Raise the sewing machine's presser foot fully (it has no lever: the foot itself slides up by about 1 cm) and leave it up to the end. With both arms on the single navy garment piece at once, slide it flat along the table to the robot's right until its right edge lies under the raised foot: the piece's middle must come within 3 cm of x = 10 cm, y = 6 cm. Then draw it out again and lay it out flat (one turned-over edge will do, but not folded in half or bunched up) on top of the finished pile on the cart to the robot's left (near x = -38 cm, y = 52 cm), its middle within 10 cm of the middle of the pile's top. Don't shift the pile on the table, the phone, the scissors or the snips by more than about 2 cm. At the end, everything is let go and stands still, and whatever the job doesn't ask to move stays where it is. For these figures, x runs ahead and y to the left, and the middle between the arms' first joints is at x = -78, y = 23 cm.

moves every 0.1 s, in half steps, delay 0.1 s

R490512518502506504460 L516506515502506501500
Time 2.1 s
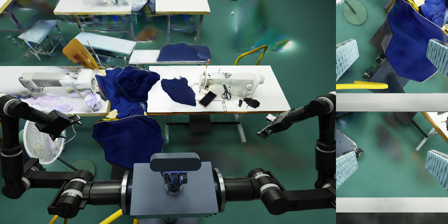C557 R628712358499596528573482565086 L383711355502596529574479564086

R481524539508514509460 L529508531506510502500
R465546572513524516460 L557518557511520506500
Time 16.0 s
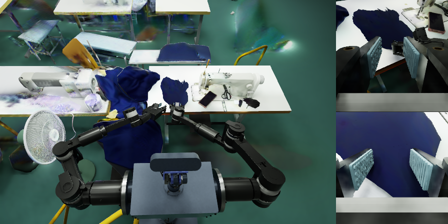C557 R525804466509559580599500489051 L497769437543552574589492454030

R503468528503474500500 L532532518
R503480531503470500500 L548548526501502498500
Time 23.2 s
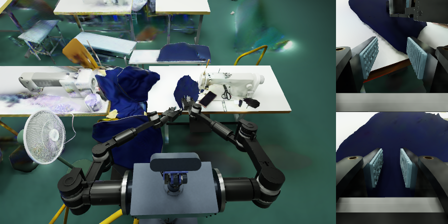C557 R544806486495548587600500506024 L522800450543552573590471467048

R467500493 L417476440462454451511
R458502489 L427482438464452450500
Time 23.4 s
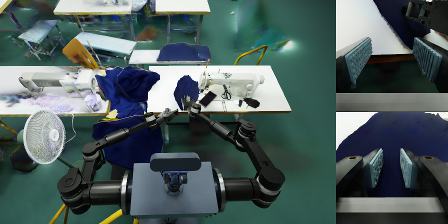C557 R543806486497548588600499504024 L514797443541555573586450489058

R450502482 L436484440464452450500
R453502475 L464500455469450449500
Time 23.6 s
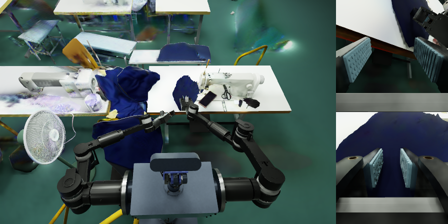C557 R538806484497548588600499504024 L508796436538558572574435513058

R457502470 L492514468472448449500
R459502464500498500500 L510520472477454455500
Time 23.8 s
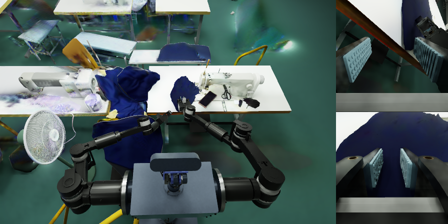C557 R534806481497548588600499504024 L506797433535559573554424535058

R463502460 L515520479481460464500
R472504464500498500500 L511512486487472474500
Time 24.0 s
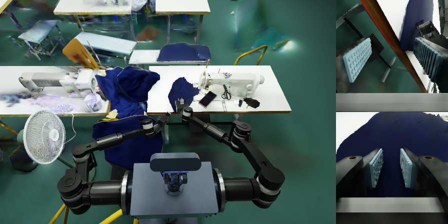C557 R529806477495548588600499506024 L507799430532559574536420549058

R474502469 L508508491491482482500
R482502478 L505506494494488488500
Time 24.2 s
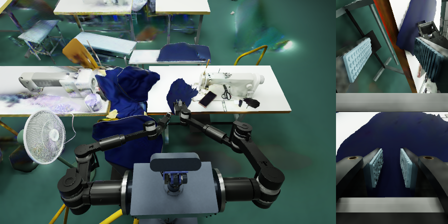C557 R526806473495548588600499506024 L508800429531560574527420554058

R487502484 L504504495498494493500
R494502492
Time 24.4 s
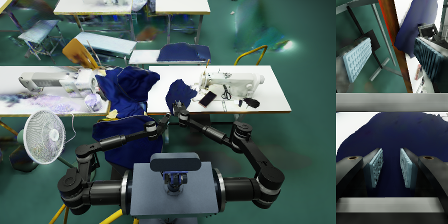C557 R525806472495548588600499506024 L508801429530560574523420555058

R497502497
hold
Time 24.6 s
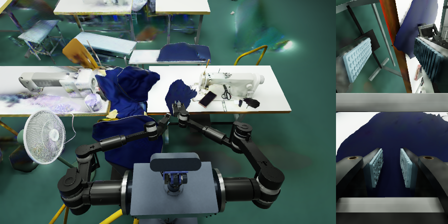C557 R525806472495548588600499506024 L508801429530560574523420555058

hold
R505484497
R511466496
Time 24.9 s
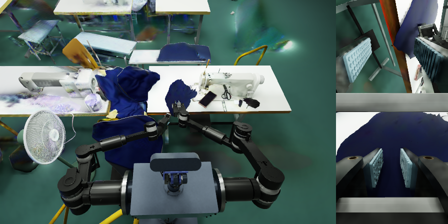C557 R524806471494548587600500507024 L508801429530560574523420555058

R539450490500498500500 L513512513498498499500
R565442483 L523522526
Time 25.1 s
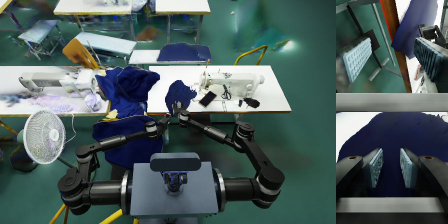C557 R526801469493549587600500508024 L509802430530560574522420555058

R599444480500500500500 L532528534497498500500
R610448473497498500500 L537530540
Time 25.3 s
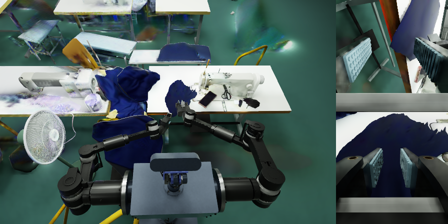C557 R535796466492549587600500509024 L512805434529560574522420556058

R612452473 L532520537
R611452472 L525512533
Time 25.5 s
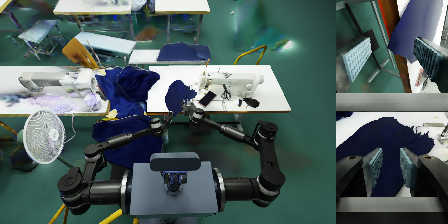C557 R547790463492550586600500509024 L515807438529561574522421557058

R589460477500500500500 L519506531
R578468484 L513502531
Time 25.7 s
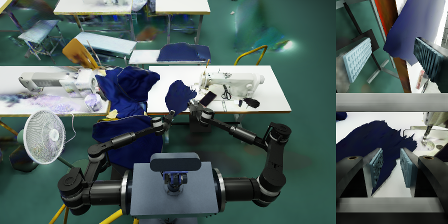C557 R555787461492550586600500509024 L517808441529561574522421557058

R551476488 L509500523
R530484491500498500500 L509500515
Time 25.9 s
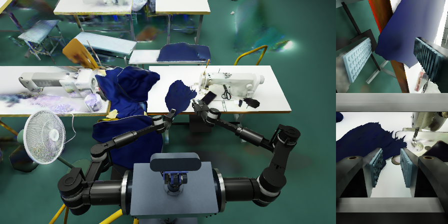C557 R563783459492550586600500509024 L518808444529561574522421557058

R518492497 L506500508
R507498501 L503500503
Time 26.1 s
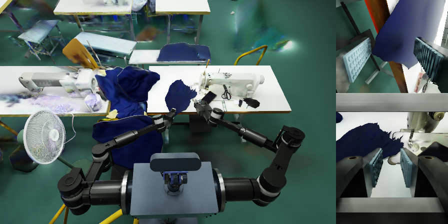C557 R565782458491550586600500510024 L519809445529561574522421557058

hold
hold
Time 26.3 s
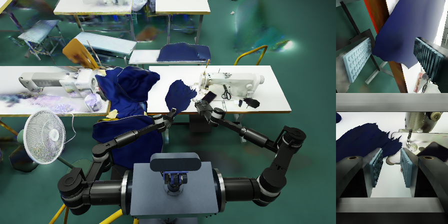C557 R565782458491550586600500510024 L519809446529561574522421557058

hold
L500500500500500500460
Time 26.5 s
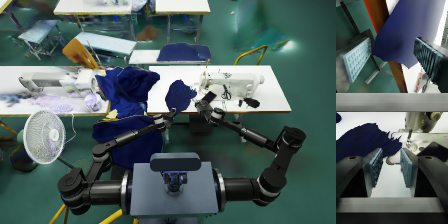C557 R565782458491550586600500510024 L519809446529561574522421557058

L500500500500500500460
L500500500500500500460
